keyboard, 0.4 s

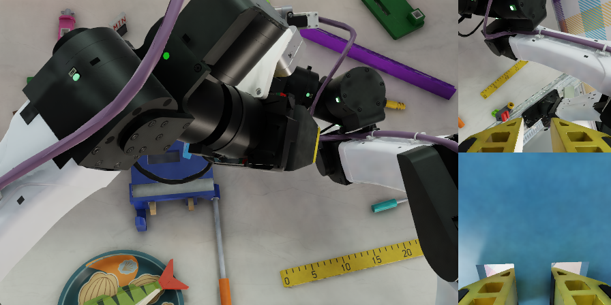R 9 632 413, -95 -22 23, -2 77 64, 21. L 82 508 233, 65 75 13, 74 -59 -32, 20. Camera 859, 4 91 41, 100 -4 0

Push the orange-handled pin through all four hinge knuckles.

R> x21 L> d13 f42 s11 i4 q6 j7
